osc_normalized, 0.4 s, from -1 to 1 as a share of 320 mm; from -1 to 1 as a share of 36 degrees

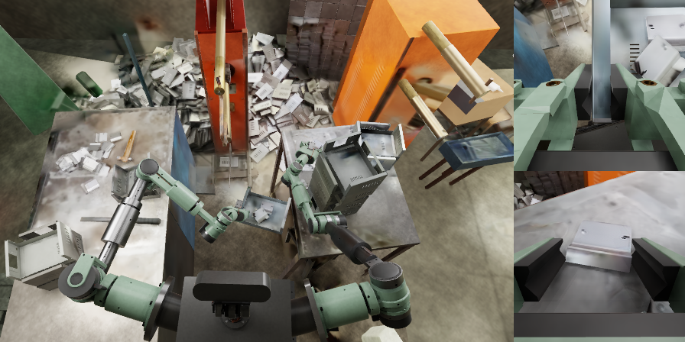R 826 -345 15, 73 -39 -56, -46 -89 2, 60. L 411 27 85, 44 -12 -89, -26 -97 0, 12. Camera -104 -48 1385, 49 1 -87, 3 -100 1

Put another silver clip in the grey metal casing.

[-0.005, -0.004, 0.098, 0.001, -0.002, 0.001, -0.50, 0.000, 0.000, 0.000, 0.000, 0.000, 0.000, 1.00]
